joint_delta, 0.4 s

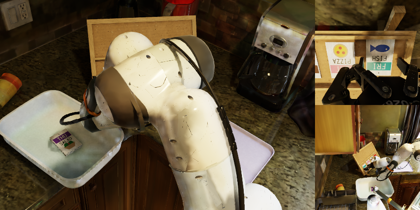R joints 47 33 -22 -123 18 206 3, 684 268 83, 78 16 -60, -19 98 1, 75. Camera -255 192 837, 73 -8 -68, -4 -100 8

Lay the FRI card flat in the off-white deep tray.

R504509495508505501497499
